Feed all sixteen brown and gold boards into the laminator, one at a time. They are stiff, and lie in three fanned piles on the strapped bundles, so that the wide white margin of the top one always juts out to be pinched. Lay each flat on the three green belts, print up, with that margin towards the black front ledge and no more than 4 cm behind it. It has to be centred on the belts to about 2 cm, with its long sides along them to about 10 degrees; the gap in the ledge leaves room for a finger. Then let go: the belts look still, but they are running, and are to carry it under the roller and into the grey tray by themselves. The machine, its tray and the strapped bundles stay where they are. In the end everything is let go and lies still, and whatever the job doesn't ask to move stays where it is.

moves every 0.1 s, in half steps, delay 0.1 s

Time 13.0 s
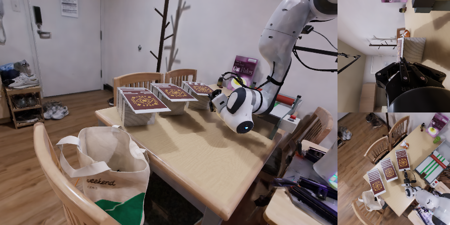C525 R570576490480500598501600500004e618461407

hold
hold
hold
hold
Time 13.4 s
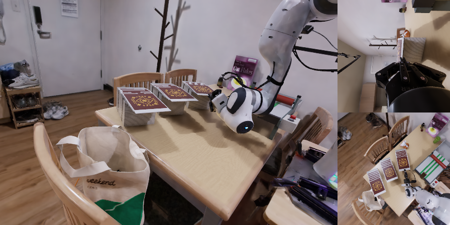C525 R570576490480500598501600500004e618461407

hold
R500488500
R500478498
R502464490
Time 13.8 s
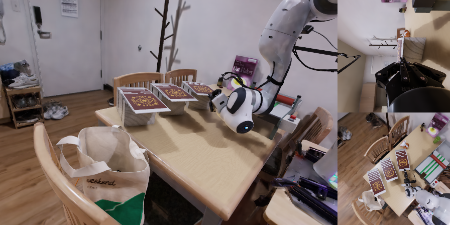C525 R570575490480500598501600500004e618461407

R505454482
R507462480
R511472483
R513484487
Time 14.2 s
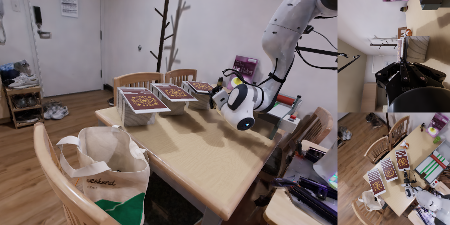C525 R569570489479500598500600500004e620458406

R512492491
R510496491
R510496493
R508494492
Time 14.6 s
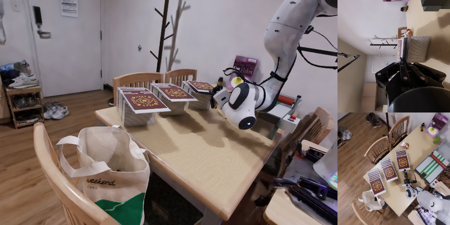C525 R569570489479500598500600500004e621457405

R506494494
R504494496
R502496498
hold
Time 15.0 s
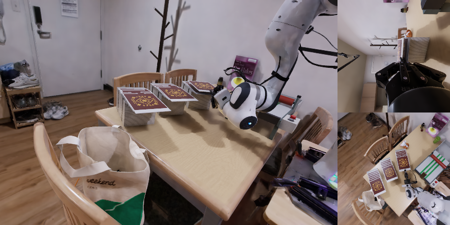C525 R570569488480500598501600500004e621456404

hold
hold
hold
hold
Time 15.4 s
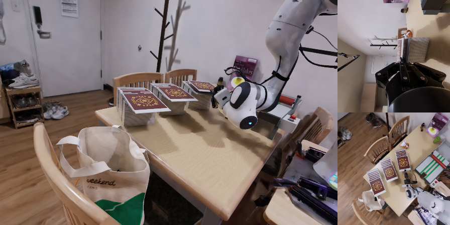C525 R570569488480500598501600500004e621456404

hold
hold
hold
hold
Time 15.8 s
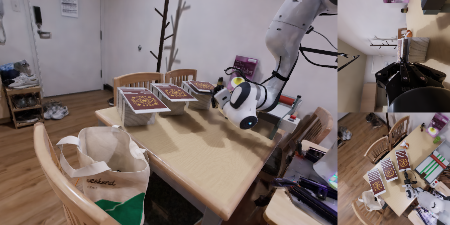C525 R570569488480500598501600500004e621456404

hold
hold
hold
hold
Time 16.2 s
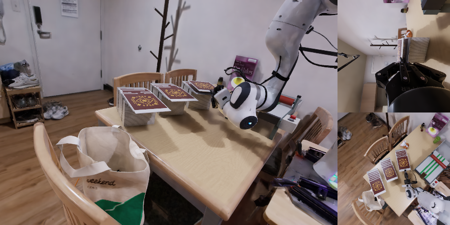C525 R570569488480500598501600500004e621456404

hold
R526494493500512500497
R553484485502526500497
R573478474502536500497
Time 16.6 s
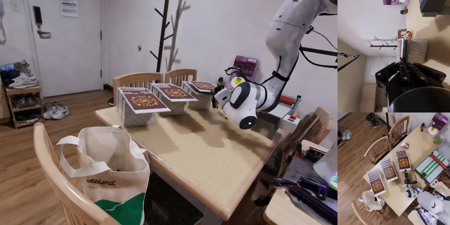C525 R574570488485501599501600499004e621456404

R580470466504538502497
R584470462504540500497
R590470464504540500497
R592472466504542498497
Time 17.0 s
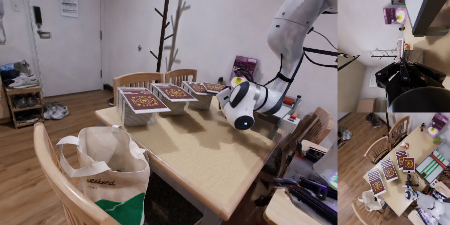C525 R586568483508501600500600499004e621455401

R592472468504542498497
R590474468504542498497
R590474468502542498497
R588476470502544498497
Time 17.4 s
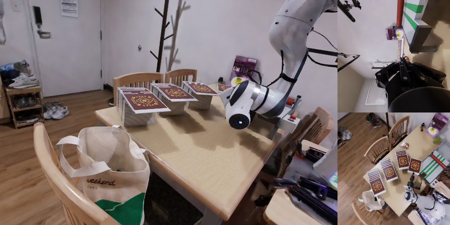C525 R601566478530501595500600499004e622454400

R587478472502544498497
R587484476502544498497
R585488478502544498497
R587498486502544498497
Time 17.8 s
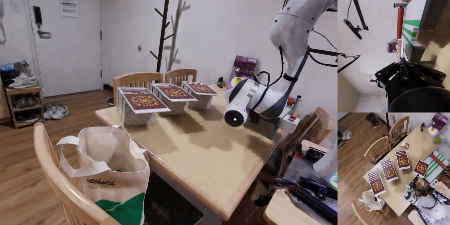C525 R613565473549501587500600498004e622453400

R586504492502544498497
R584520504504540498497
R576532512504534498497
R555530515504524496497
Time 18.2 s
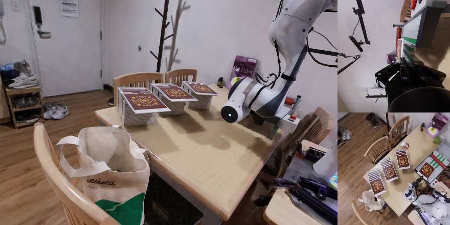C525 R628567471567502574500600497004e623455403

R539536520506514498497
R525536523506508498497
R519536525506504500497
R515534525506502500497
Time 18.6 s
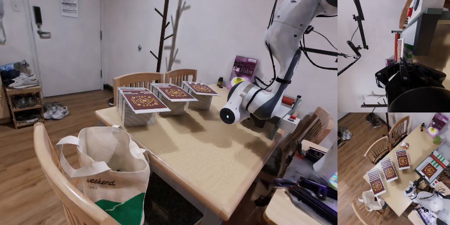C525 R633571472572501570501600497004e621458406

R509528524
R505526524
R501526526
R499526526
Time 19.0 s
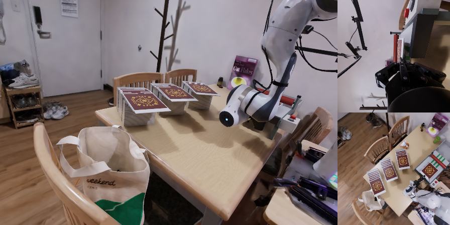C525 R635574473573500569502600498004e619461408

R501528526
R501530526
R501528526
R499522524
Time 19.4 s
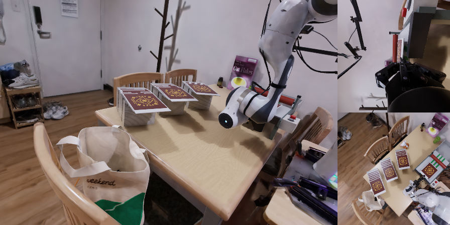C525 R636576474573500569502600498004e618462410

R499516524
R497512522504496504497
R497512522504496504497
R499510518
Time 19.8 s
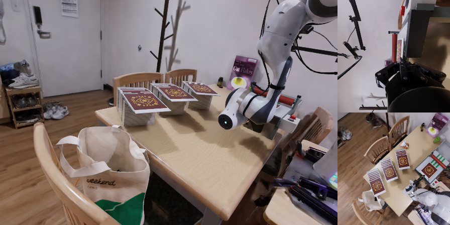C525 R635578475572500569501600499004e618464411

R502508510
R500504504
hold
hold
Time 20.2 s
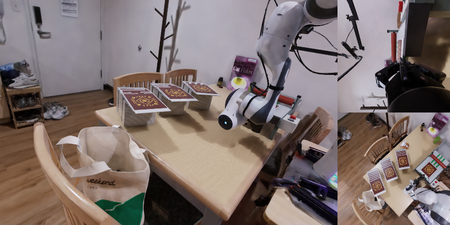C525 R636579477572500570501600500004e618465412

hold
hold
hold
hold
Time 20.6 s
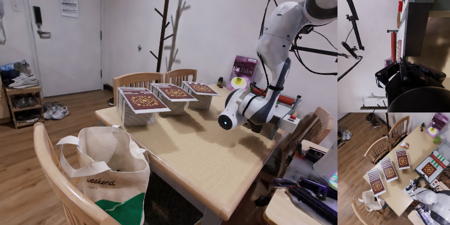C525 R636579477572500570500600500004e618465412

hold
hold
hold
hold
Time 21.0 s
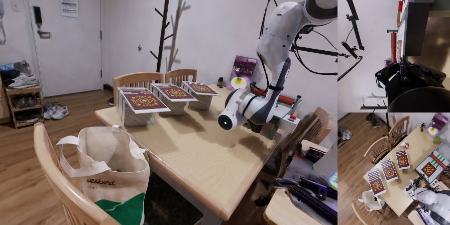C525 R635579477572500570500600500004e618465412

hold
hold
hold
hold
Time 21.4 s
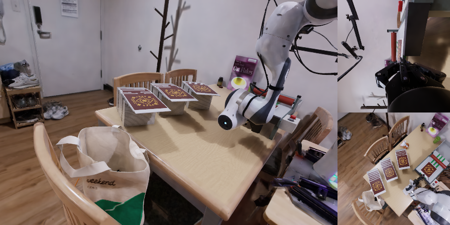C525 R635579477572500570500600500004e618465412

hold
hold
hold
hold
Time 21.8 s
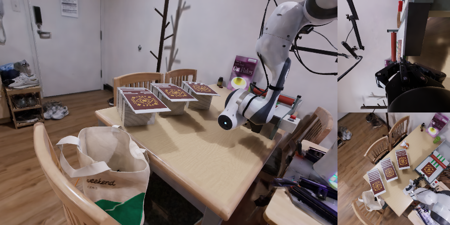C525 R635579477572500570500600500004e618465412

hold
hold
hold
hold
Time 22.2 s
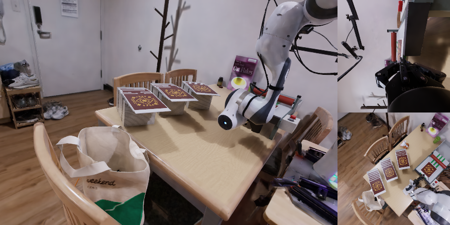C525 R635579477572500570500600500004e618465412

hold
hold
hold
R502500498500500500527
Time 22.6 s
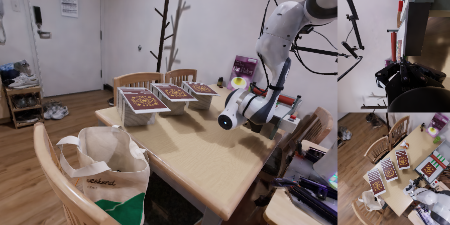C525 R635579477571500570500600500004e618464412

R502500500500500500527
R500500500500502500525
R500500500500502500516
R500502500500502500508
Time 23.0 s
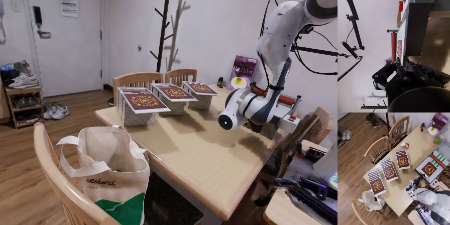C525 R635578477571500570500600500031e618464412

hold
hold
hold
hold
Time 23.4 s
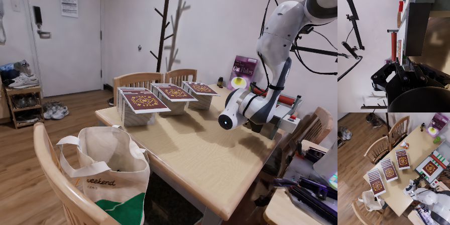C525 R635578477571500570500600500031e618464412

hold
hold
hold
hold
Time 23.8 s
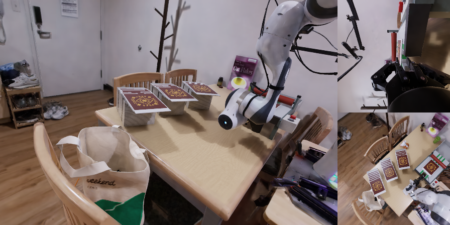C525 R636578476572500570500600500031e618464412

hold
hold
hold
hold
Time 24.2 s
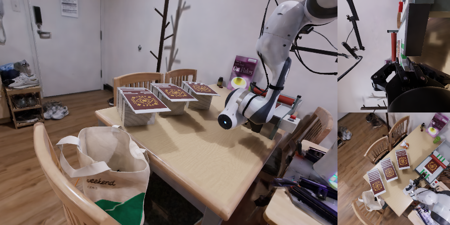C525 R635578476572500569500600500031e618464412

hold
hold
hold
hold
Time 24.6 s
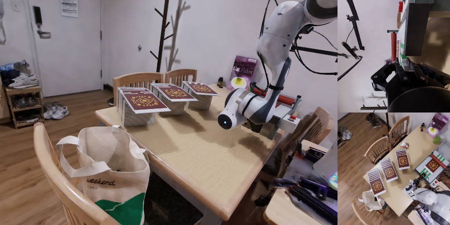C525 R635578476572500569500600500031e618464412

hold
hold
hold
hold
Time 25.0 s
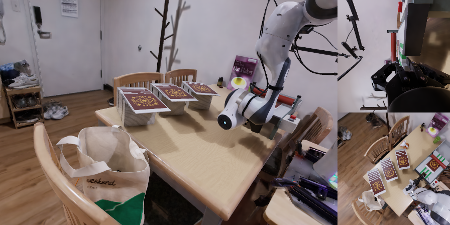C525 R635579476572500569500600500031e618465412

hold
hold
hold
hold
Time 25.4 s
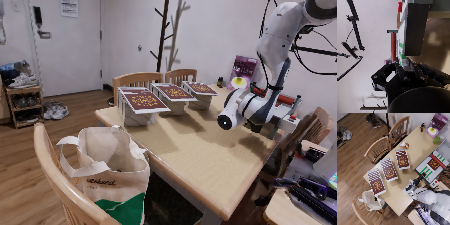C525 R635579476572500569500600500031e618465412

hold
hold
hold
hold
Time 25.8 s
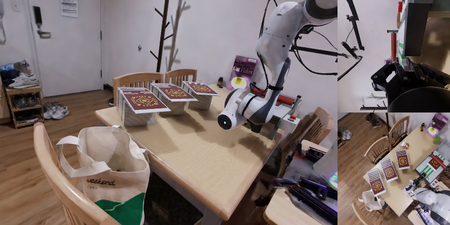C525 R635579477572500569500600500031e618465412

hold
hold
hold
hold
